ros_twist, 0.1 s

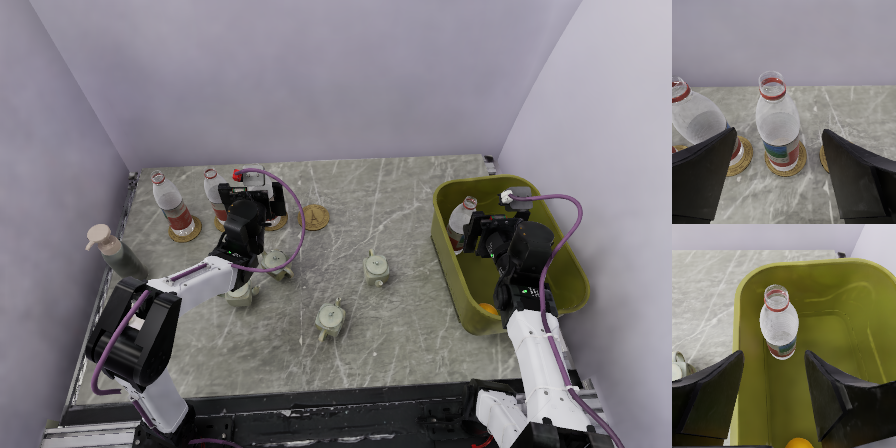R 344 -351 241, 96 -1 -28, -1 -100 0, 59. L 498 143 217, 100 0 -5, 0 -100 -1, 84. Camera -124 -5 955, 57 -4 -82, -6 -100 0

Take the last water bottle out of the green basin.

right_twist: {linear: {x: 0.027, y: 0.001, z: -0.011}, angular: {x: 0.00, y: 0.00, z: 0.00}}
right_gripper: {position: 0.060}
left_twist: {linear: {x: 0.000, y: 0.000, z: 0.000}, angular: {x: 0.00, y: 0.00, z: 0.00}}
left_gripper: {position: 0.085}
